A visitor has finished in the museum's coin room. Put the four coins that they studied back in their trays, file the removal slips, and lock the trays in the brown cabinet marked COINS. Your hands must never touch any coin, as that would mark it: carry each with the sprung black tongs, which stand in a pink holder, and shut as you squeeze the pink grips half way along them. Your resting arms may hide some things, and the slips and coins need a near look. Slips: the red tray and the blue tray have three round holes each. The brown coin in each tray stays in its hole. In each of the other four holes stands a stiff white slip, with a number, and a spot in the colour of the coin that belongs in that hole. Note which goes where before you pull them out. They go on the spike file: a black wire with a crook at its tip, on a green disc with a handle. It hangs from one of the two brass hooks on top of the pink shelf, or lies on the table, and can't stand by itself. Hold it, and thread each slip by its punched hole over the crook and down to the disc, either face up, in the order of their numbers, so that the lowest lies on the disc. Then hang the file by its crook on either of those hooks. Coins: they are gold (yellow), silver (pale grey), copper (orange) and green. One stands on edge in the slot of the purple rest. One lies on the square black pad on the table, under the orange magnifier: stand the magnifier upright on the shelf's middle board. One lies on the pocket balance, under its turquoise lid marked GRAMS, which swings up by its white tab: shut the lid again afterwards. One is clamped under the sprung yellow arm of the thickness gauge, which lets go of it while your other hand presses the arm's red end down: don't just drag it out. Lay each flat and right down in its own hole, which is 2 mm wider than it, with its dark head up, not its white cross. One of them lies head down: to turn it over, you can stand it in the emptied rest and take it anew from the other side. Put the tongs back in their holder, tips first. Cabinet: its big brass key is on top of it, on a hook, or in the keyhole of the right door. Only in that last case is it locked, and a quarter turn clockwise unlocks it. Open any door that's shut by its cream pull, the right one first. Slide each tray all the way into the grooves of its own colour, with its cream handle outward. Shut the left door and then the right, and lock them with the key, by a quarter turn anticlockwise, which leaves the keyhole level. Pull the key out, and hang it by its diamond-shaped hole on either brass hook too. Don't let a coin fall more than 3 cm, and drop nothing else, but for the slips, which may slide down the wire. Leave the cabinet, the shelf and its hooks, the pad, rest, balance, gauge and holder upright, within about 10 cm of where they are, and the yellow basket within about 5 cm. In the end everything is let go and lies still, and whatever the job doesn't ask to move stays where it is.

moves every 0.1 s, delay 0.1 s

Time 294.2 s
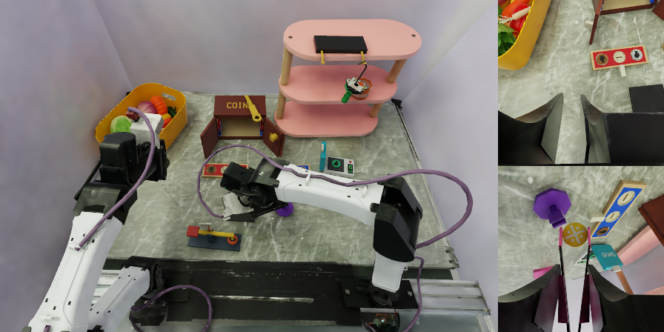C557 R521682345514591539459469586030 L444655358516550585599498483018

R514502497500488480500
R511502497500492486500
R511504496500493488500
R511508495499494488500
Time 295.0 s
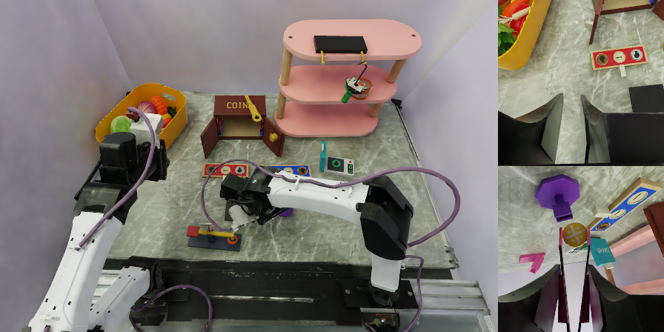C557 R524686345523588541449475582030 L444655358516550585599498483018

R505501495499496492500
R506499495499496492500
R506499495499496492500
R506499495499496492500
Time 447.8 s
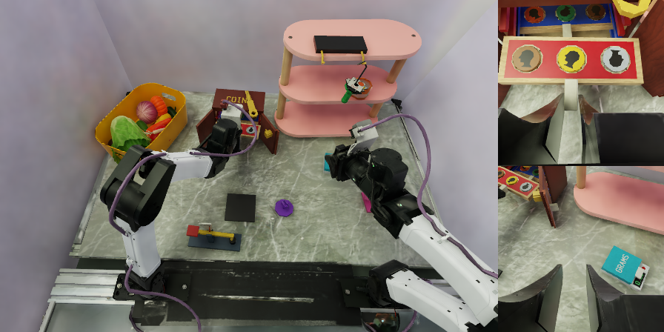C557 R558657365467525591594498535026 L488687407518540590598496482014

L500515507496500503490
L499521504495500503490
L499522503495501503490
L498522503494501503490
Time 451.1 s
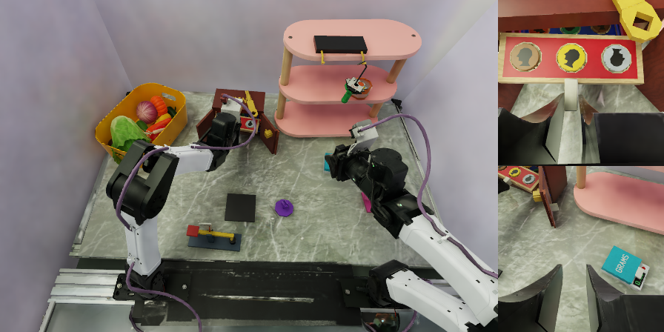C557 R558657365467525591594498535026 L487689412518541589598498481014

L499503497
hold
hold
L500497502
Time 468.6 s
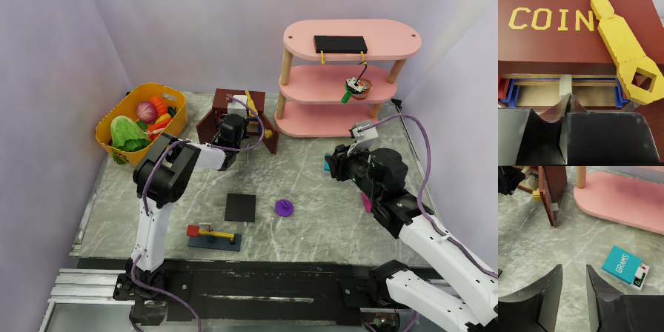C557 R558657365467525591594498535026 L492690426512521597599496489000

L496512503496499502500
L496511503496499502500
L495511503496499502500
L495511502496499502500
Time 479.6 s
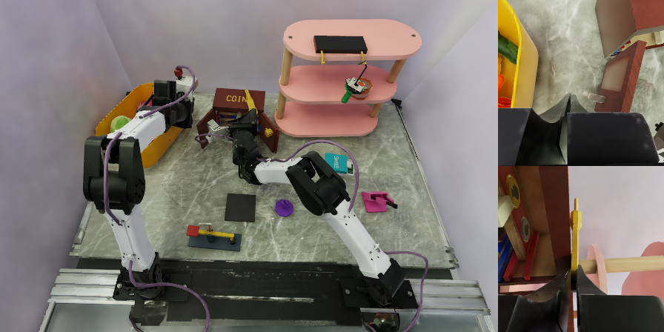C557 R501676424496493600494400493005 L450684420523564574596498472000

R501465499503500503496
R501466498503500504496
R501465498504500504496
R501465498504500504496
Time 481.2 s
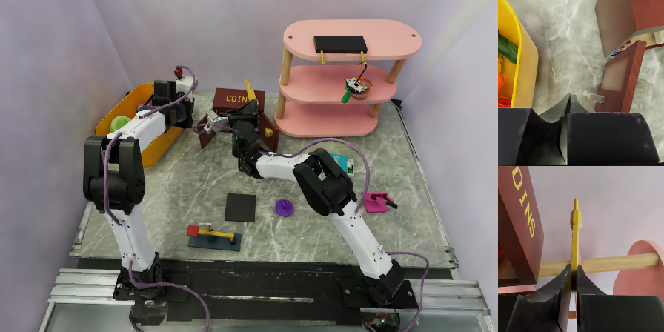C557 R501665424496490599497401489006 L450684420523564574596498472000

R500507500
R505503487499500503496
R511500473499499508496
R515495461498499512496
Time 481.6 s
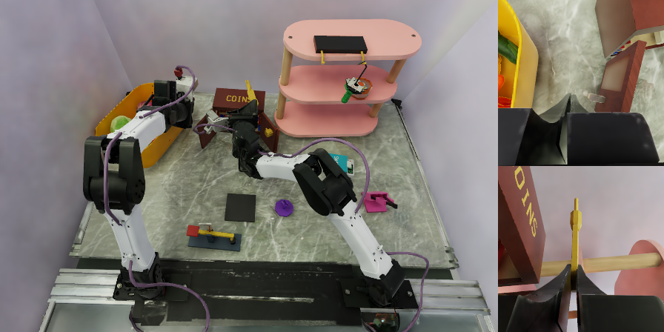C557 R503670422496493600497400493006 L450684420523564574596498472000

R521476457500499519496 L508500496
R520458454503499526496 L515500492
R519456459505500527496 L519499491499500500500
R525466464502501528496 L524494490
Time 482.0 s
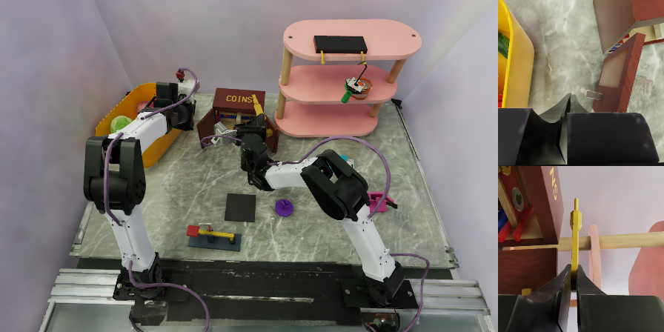C557 R508669411495497600507400497006 L452686418523565572596497471000

R530480467499501528496 L526489490
R525491475498501521496 L518491491
R528491476497501522496 L521491492
R530491478496501524496 L524492495503498499500
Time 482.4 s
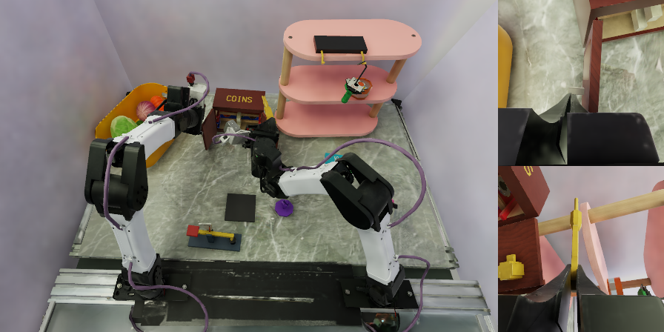C557 R516663403496496600528404497006 L459686414524566571595498470000

R539496474494501526496 L530494497503498499500
R541493473493500528496 L535493499504499499500
R543494475493500529496 L535492505506499498500
R543499476492500528496 L533492510507498498500
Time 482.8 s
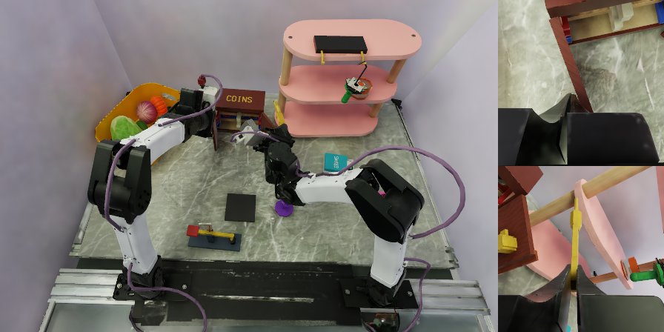C557 R529660393498499600553415501006 L470686411524565572595498469000

R541504476491499527496 L530493518508497497500
R538508475490498526496 L529495524509497497500
R538509475489498526496 L526497532509498497500
R538509475489498526496 L524497538509498497500
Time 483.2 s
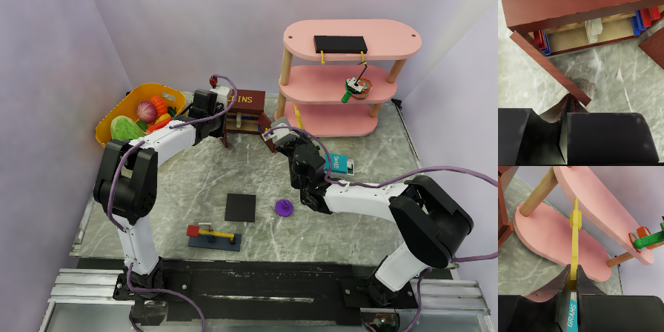C557 R542659386498504600574433504006 L479685413525561575595498469000

R537511474489497525496 L520494540509498497500
R537513474488497525496 L516491539510498497500
R536516473487496524496 L512491532508498497500
R535516473487496524496 L508491527507498497500
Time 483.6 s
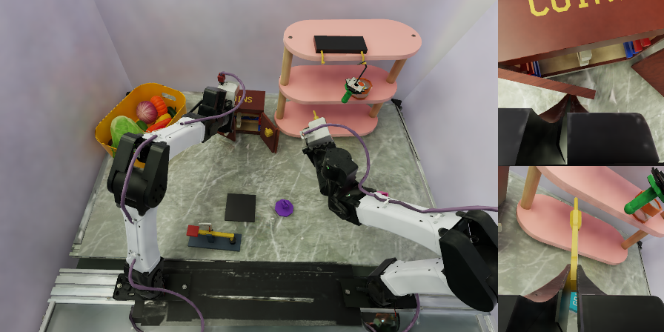C557 R556657379496508600590456507006 L483685420526557578595498470000

R532518474487496523496 L506492521505499498500
R526520476487495520496 L505493518505499498500
R518522480488495516496 L505494517504499499500
R508524485489495510496 L504495515504499499500
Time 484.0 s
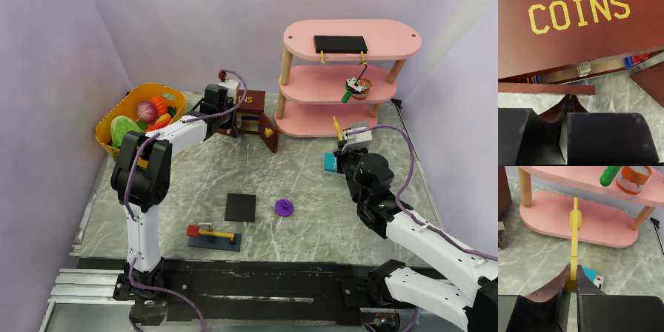C557 R568656372494511599597479508006 L484684422526556579595498470000

R504523487490495508496 L504496515504499499500
R505521489491495506496 L503496513503499499500
R508517489492497506496 L503496513503499499500
R508514490493497505496 L503497511503499499500
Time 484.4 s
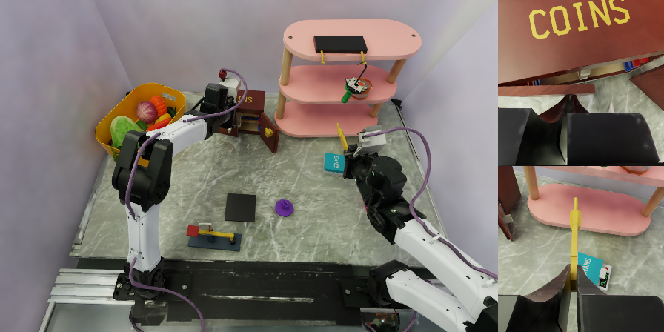C557 R571658369490515598599488511006 L485684424526555579595498470000

R505513491494497505496 L502497507
R505515491494497504496 L501497504
R505515492494498504496 L501497502
R505514492494498504496 L501498501
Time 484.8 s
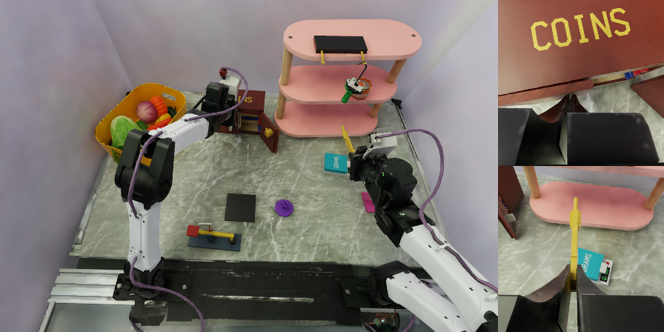C557 R574658367489516598599495512006 L485684426526553581596498471000

R503513494495498502496
R501513495496498501496
R499513496496498500496
R499513497497499499496
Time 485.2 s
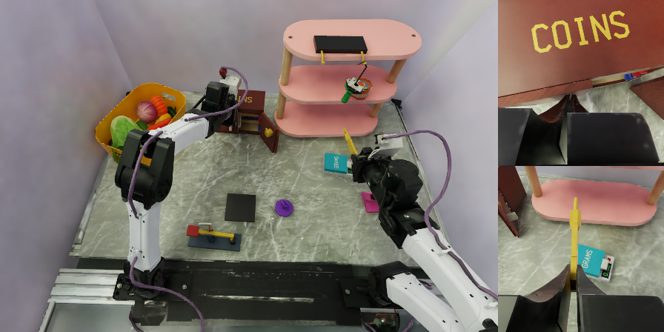C557 R574659366487517598599498514006 L485683426526553581596498471000

R500512498497499499496
R501511498497500499496
R501508498
R501505499
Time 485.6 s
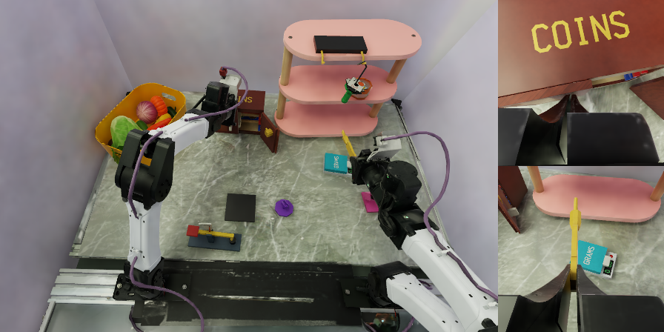C557 R574661366486519597599498514006 L485683426526553581596498471000

R500503500
hold
hold
hold
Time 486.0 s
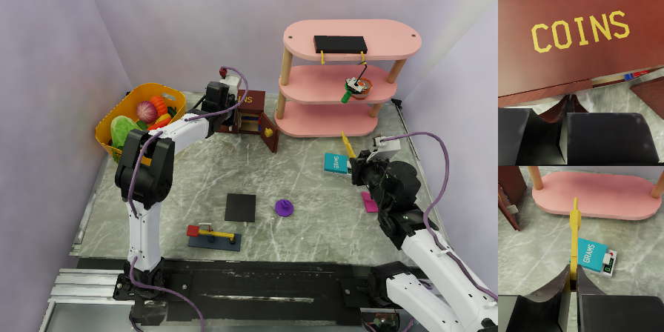C557 R574661365487520597599498514006 L485683426526553581596498471000

L506493488501499500500
L511486476502497499500
L511486474502497499500
L516479471502495499500
L519471475504492498500
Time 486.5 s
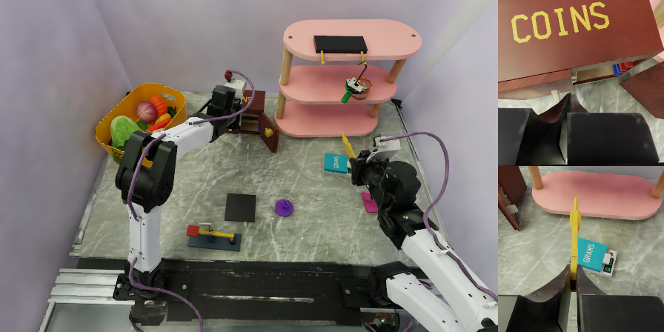C557 R574662366487520597599498514006 L491682421526552582596498471000

L522469475505490499500
L526471474505489499500
L526472475505488499500
L523471478505487499500
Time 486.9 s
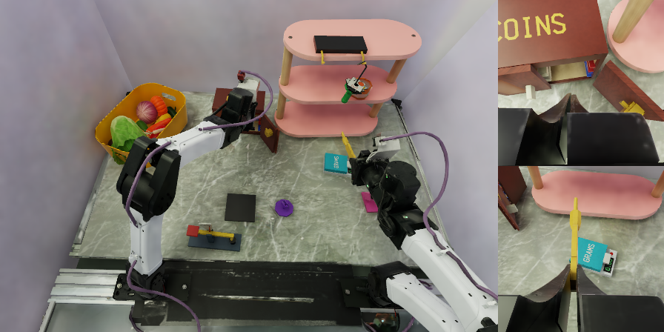C557 R574662366487520597599498514006 L501676415523547585597497476000

L511474486504488499500
L513475490503488500500
L516482492502487501500
L524488491502486501500
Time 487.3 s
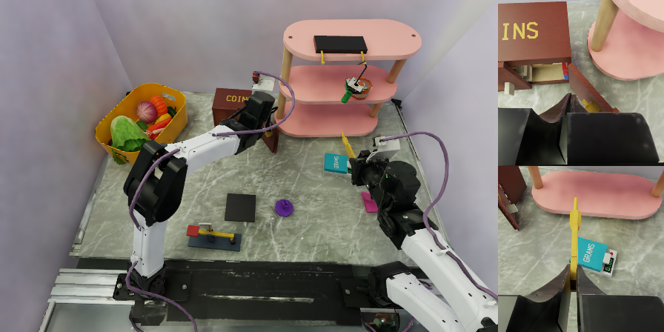C557 R574662366487520597599498514006 L511666412516539591599495485000

L518502491499489503500
L518517491496488505500
L516521495496487506500
L523516499497485505500
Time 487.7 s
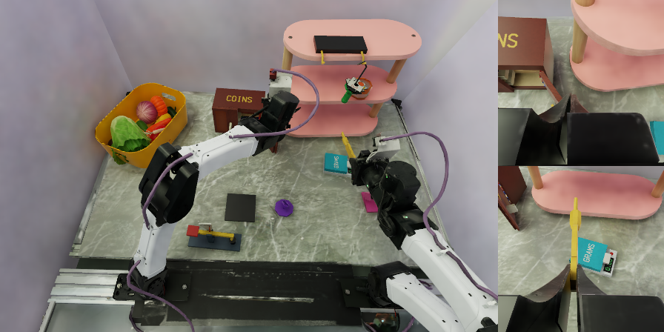C557 R574662366487520597599498514006 L524662410510535593599493492000

L514515497497488506500
L513525498497490506500
L508535502496490507500
L502533506497491507500
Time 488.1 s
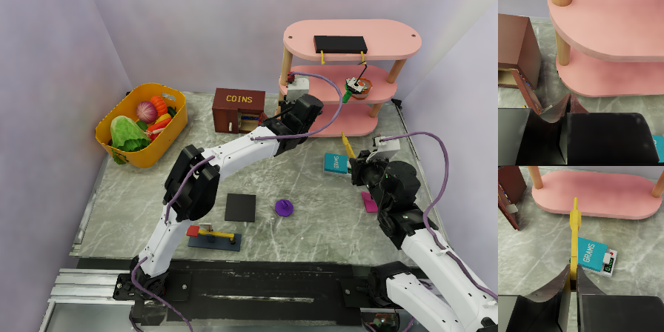C557 R574662366487520597599498514006 L534664411504532595600491499000

L496542510496493507500
L492548509495495507500
L491536507496496506500
L485532506497497504500
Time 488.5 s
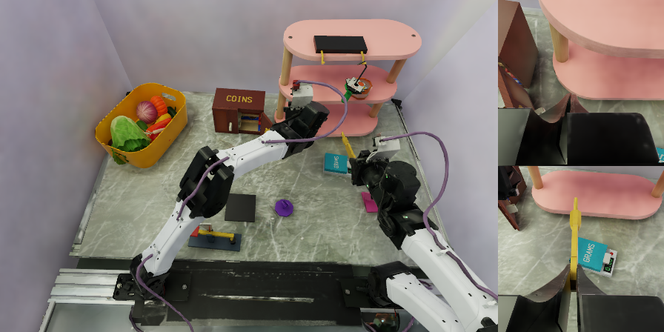C557 R574662366487520597599498514006 L536676414499535594600495503000

L479527504498497503500
L470518499499497502500
L460513494497498503500
L455498493497499502500
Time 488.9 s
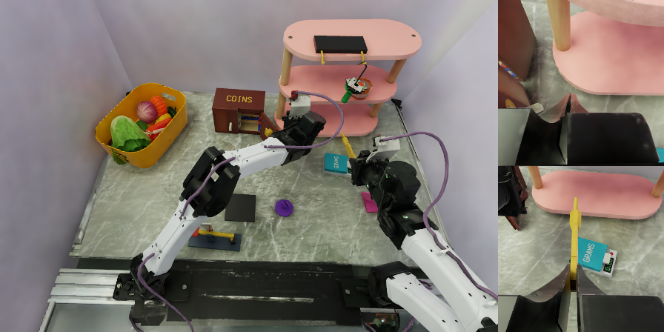C557 R574662366487520597599498514006 L532689413497538593600499504000

L455478495
L458468499501502497500
L456473501500503499500
L455483502498505501500
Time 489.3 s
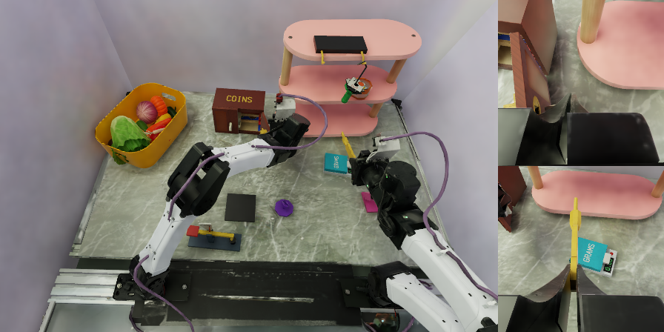C557 R574662366487520597599498514006 L522684413498538593600495504000

L455493501496507503500
L457497502494510504500
L460496504494512503500
L466494509494513503500
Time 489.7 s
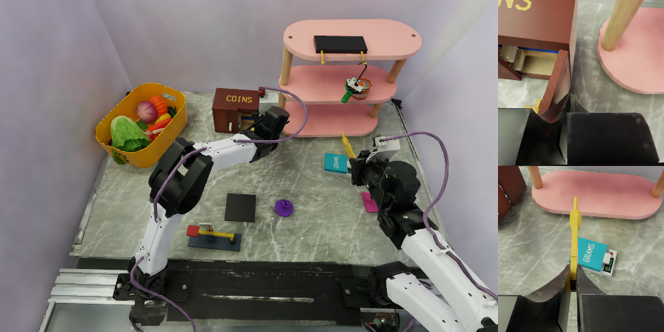C557 R574662366487520597599498514006 L511684416503541591600496499000

L472494511495513503500
L477495510495511503500
L483495504497508503500
L487493504498506503500
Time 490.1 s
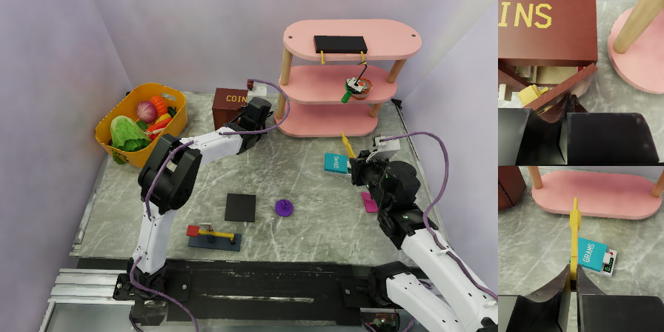C557 R574662366487520597599498514006 L505684420512545589599495490000

L489492504498505503500
L488491506498504503500
L487491508498503503500
L486494507498502503500
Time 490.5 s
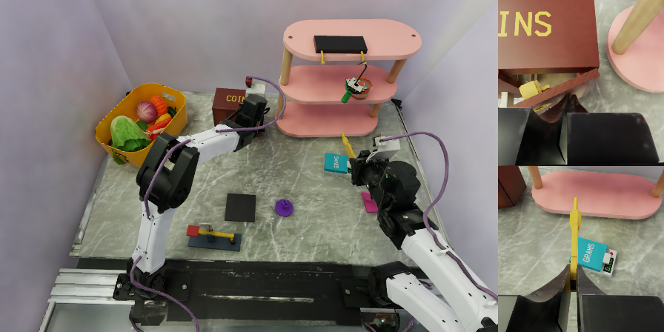C557 R574662366487520597599498514006 L505682422515544588599495486000

L487500505497502504500
L487505504496501504500
L488506504496501504500
L489508504496500504500
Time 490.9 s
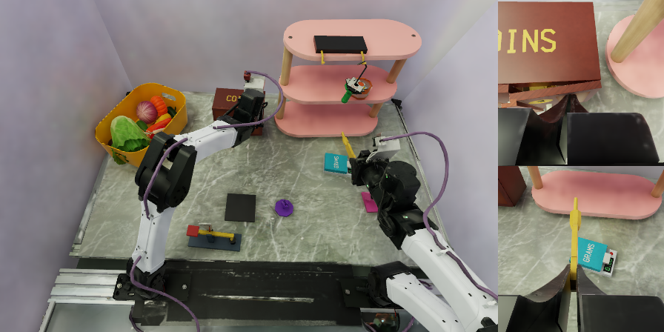C557 R574662366487520597599498514006 L505679424516544588599494485000

L489509502496500504500
L489510501496500504500
L489510501497500504500
L489510501497500504500
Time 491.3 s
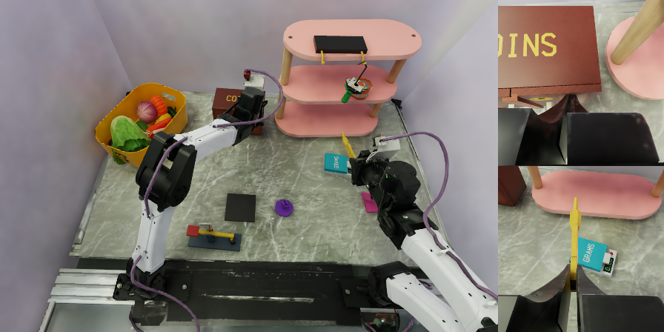C557 R574662366487520597599498514006 L505679425516544588599494485000

L489510501497500504500
L489510501497500504500
L490509500497500503500
L492506500498499502500
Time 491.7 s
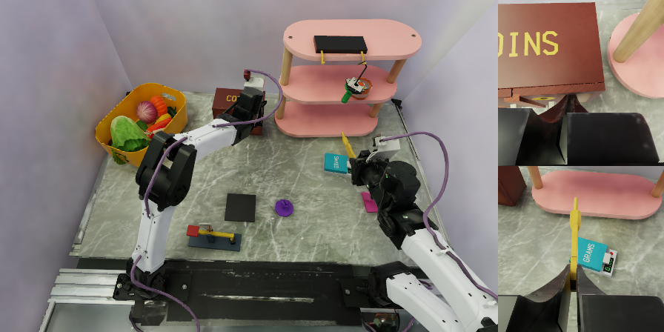C557 R574662366487520597599498514006 L503681425516546587599496484000

L496503500
hold
hold
hold
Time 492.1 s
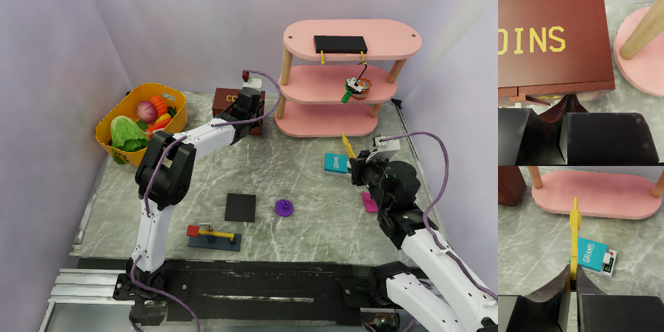C557 R574662366487520597599498514006 L502682425516547587599497484000

hold
R486503503 L500496490
R472507505500502500496 L499493481
R459509508 L498491473
R470502509503504501496 L500488474
R476496512505508503496 L495472472505502497500
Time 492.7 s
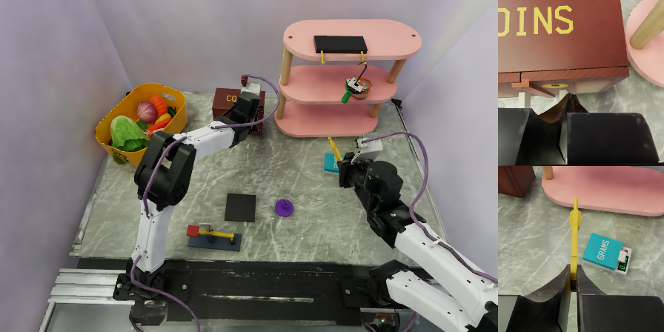C557 R563669366484528595598495518006 L498687421512551585599500486000

R474488513508510505496 L491462469508504495500
R464488515508509505496 L484461462509505495500
R470490512507507505496 L490463473509505495500
R474491512506508505496 L490463477510506494500
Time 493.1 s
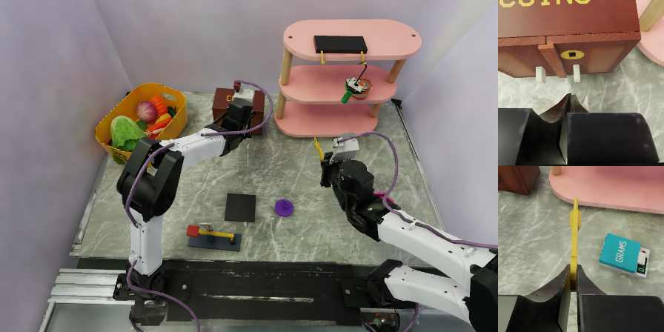C557 R553671369488527596599494514006 L493681412513548587599500485000

R473490513507509506496 L485468477509507495500
R463493514506508506496 L476474470508508496500
R468495510505506505496 L484475476507507496500
R471496509505507505496 L486469477510508495500
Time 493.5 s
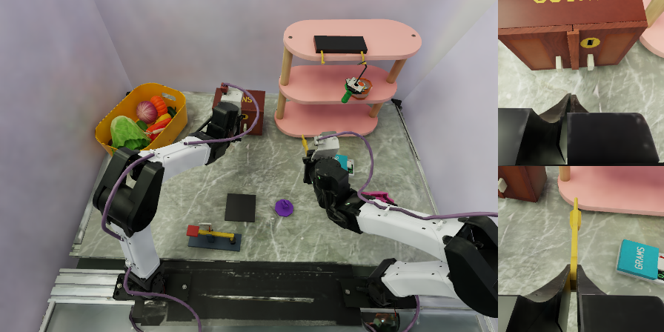C557 R543673372492525596599494510006 L484676406515544589599499484000

R471494510505508506496 L487469475510509495500
R461496511505507506496 L481475467509510496500
R470498508504505505496 L486477475508508497500
R471500508503506504496 L487473476509508496500
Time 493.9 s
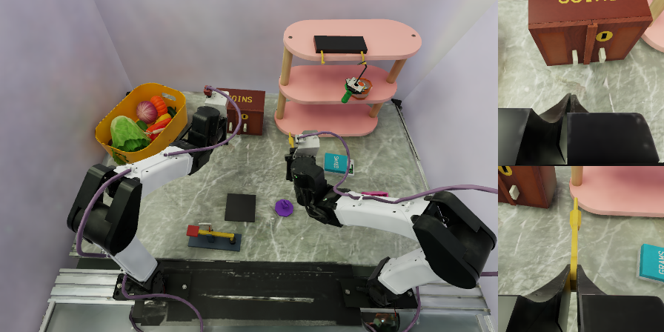C557 R534674375495523597600495506006 L477671401519539590598498481000

R470499508503507504496 L488476474509509497500
R460500510503507505496 L481481467508510497500
R469503506502505503496 L486482474507509497500
R472506505501505503496 L487479474508510497500
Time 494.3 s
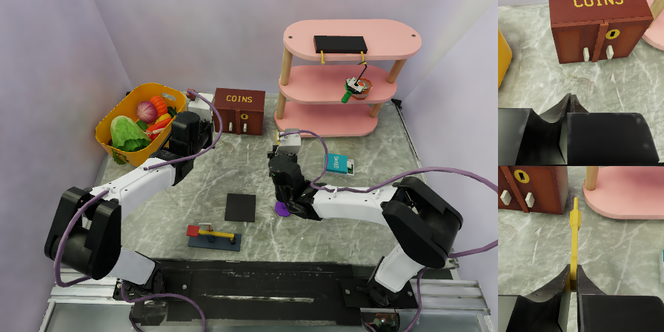C557 R521676378499522598600497502006 L467665394522532592598497478000

R472505506501506502496 L489480473508511497500
R462506508501506502496 L483485466507511498500
R471508503500504500496 L488486472506509498500
R474513502499505499496 L490486472506510499500
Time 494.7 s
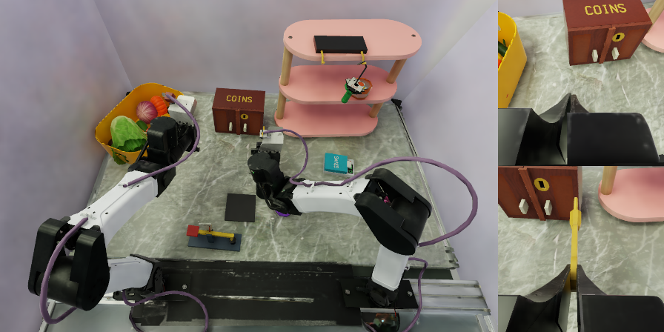C557 R511676382501519598600500499006 L460659389525525594597496475000

R474513503499506499496 L490492470504512499500
R464512507500506499496 L484497464503512499500
R473512502499504498496 L490499470501511499500
R482514503498504497496 L494497469502512499500
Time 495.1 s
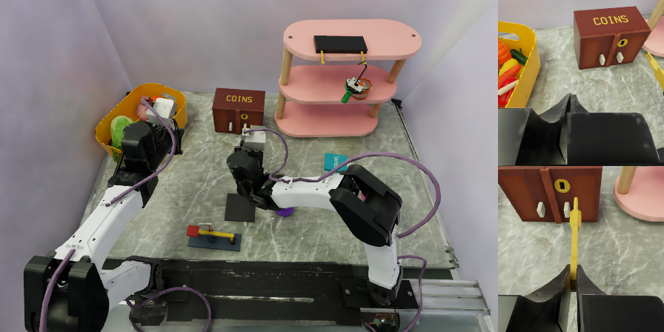C557 R499679385504519598600501496006 L449652382527517595596497473000

R489511506498504497496 L494499468501513499500
R485508513499505498496 L487500463501513499500
R490510508499504498496 L493502469500511499500
R498511508498503497496 L499502470501514499500
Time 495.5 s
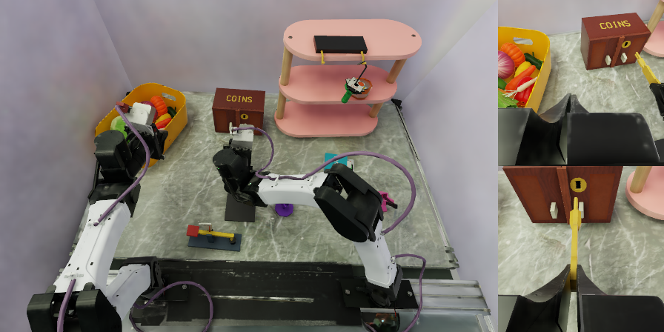C557 R493680388506519598600502493006 L439646376528511595596499472000

R505510508498502496496 L503506473499515498500
R505506510499502497496 L499508472499514498500
R504505510 L499506474499512498500
R505506511499502498496 L507506477500513498500
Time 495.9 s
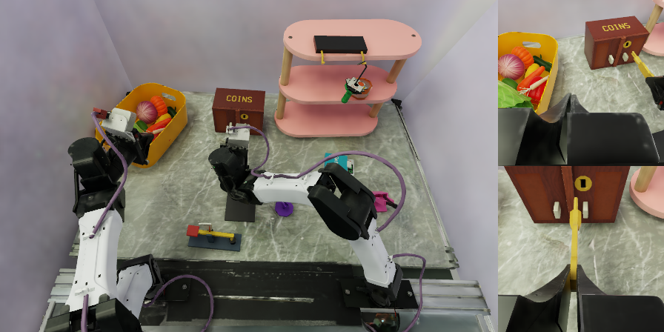C557 R492681389507519598600502493006 L434643371532508594595500468000

R505506509499501497496 L512509482498512498500
R504504510 L514511486497511498500
R504505510499500497496 L516513490497509498500
R503504511 L514513491497508498500
